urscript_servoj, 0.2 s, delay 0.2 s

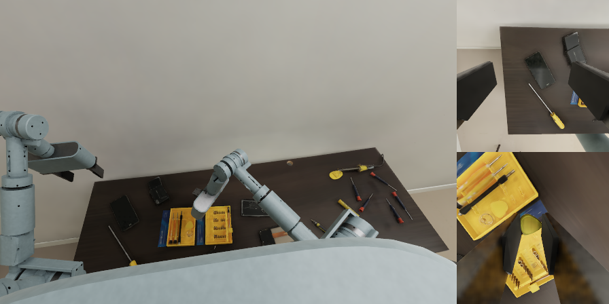R joints 124 -100 -125 -69 20 89 -12, 378 39 74, 11 25 -96, 77 -63 -8, 23. L joints -110 -89 103 -116 -3 123 -15, 469 402 257, 21 -1 -98, 0 -100 1, 88. Base. Head -9 52. Camera 25 -11 864, 61 -8 -79, -14 -99 0
servoj([2.1711, -1.7453, -2.1828, -1.2049, 0.3511, 1.5509, -0.2130]) # right
rq_move(188) # right
servoj([-1.9161, -1.5613, 1.7972, -2.0280, -0.0555, 2.1519, -0.2579]) # left
rq_move(1) # left
set_base([0.000, 0.000, 0.0000])
set_head([-0.1562, 0.9044])

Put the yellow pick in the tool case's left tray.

servoj([2.2535, -1.8867, -2.3684, -1.0032, 0.3097, 1.4250, -0.0626]) # right
rq_move(198) # right
rq_move(3) # left
set_base([0.000, 0.000, 0.0005])
set_head([-0.1534, 0.9023])
